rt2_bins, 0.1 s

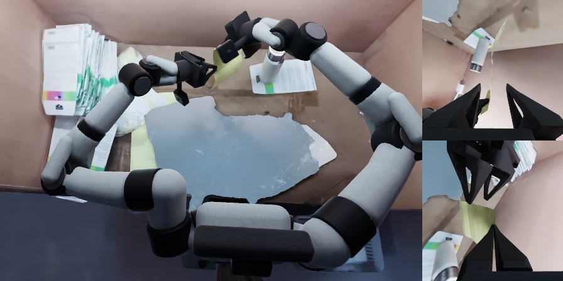R 550 53 271, 23 64 -73, 60 50 63, 1. L 506 101 222, 53 -64 -55, 62 74 -27, 50. Base. Camera 100 54 903, 25 4 -97, 5 -100 -3

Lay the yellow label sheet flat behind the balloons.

0 128 128 128 128 128 128 255 130 120 125 125 129 126 113 128 128 128
